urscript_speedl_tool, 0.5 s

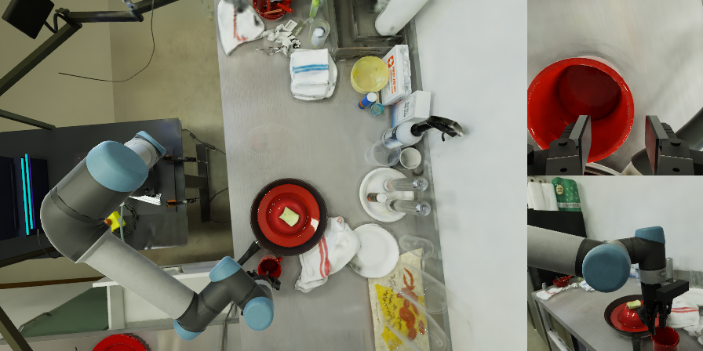R -13 909 -312, 0 100 0, -98 0 19, 35. Camera 1046, 0 100 6, 100 0 0

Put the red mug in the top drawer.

speedl(in_tool([-0.001, 0.004, 0.021, 0.00, 0.00, 0.00]), a=5)
rq_move(150)
